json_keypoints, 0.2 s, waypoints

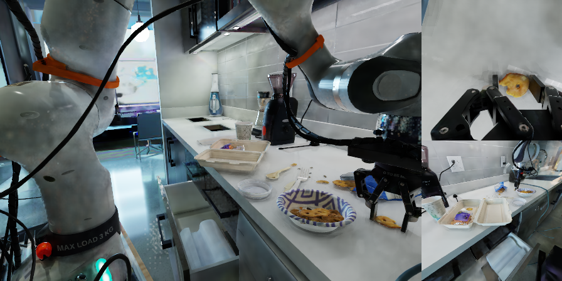R 506 -327 11, 0 0 -100, -7 100 0, 44. Camera -13 -449 290, 55 80 -24, 82 -58 -4
{"arm": {"points": [506.7, -327.9, 131.2, 508.6, -359.3, 11.0, 504.2, -295.5, 11.3]}}

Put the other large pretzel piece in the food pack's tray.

{"arm": {"points": [505.8, -328.2, 140.0, 507.8, -359.6, 19.9, 503.4, -295.9, 20.1]}}
